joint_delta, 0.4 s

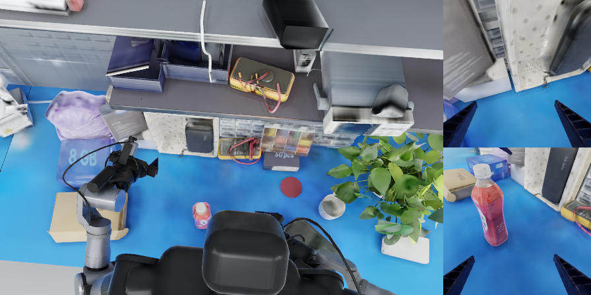R joints 11 -75 41 -146 8 11 -52, 224 -64 159, 50 77 -39, 84 -54 1, 103. L joints -3 30 23 -127 46 74 102, 437 324 192, 79 -19 -59, -27 -96 -4, 103. Camera -11 15 1320, 40 3 -91, 8 -100 1

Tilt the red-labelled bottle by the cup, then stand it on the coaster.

R354506609512447538476500
